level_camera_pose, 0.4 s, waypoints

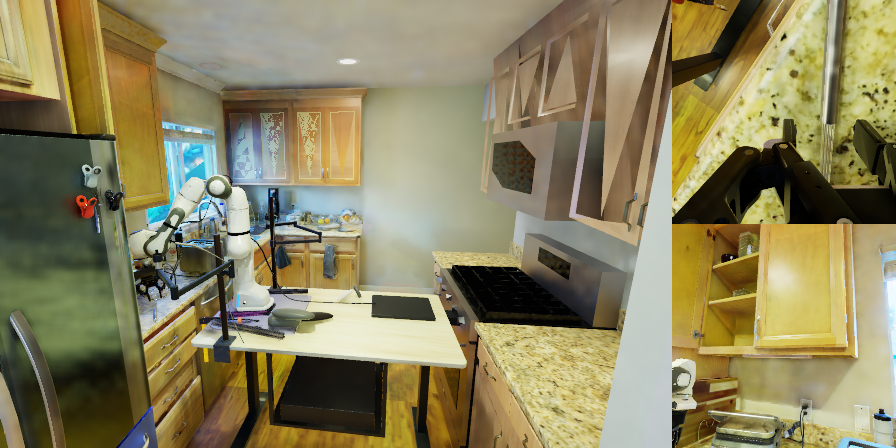R -908 688 1484, 13 99 3, -88 13 -45, 42. Camera 772, 0 20 98, 100 0 0
R273672621513599503412513455042

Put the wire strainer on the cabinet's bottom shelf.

R272672619514599507412516455042
